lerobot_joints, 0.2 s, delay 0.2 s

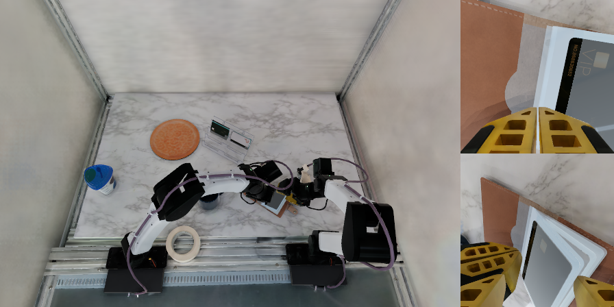R joints -3 75 28 -30 -38 20, 214 -215 44, 22 60 -77, -27 -72 -64, 49. L joints -62 127 91 -31 4 -40, 215 -150 15, 9 -37 -93, -42 -86 30, 0. Camera -160 16 970, 51 -3 -86, -2 -100 2
{"right_j1.pos": -2.6, "right_j2.pos": 74.7, "right_j3.pos": 27.9, "right_j4.pos": -30.4, "right_j5.pos": -38.2, "right_j6.pos": 19.8, "right_grip.pos": 53, "left_j1.pos": -62.3, "left_j2.pos": 127.3, "left_j3.pos": 90.6, "left_j4.pos": -31.3, "left_j5.pos": 4.0, "left_j6.pos": -40.0, "left_grip.pos": 0}

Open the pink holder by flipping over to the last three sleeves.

{"right_j1.pos": -2.1, "right_j2.pos": 75.7, "right_j3.pos": 28.7, "right_j4.pos": -29.6, "right_j5.pos": -38.3, "right_j6.pos": 20.8, "right_grip.pos": 54, "left_j1.pos": -62.7, "left_j2.pos": 127.6, "left_j3.pos": 89.7, "left_j4.pos": -30.6, "left_j5.pos": 3.6, "left_j6.pos": -39.8, "left_grip.pos": 0}
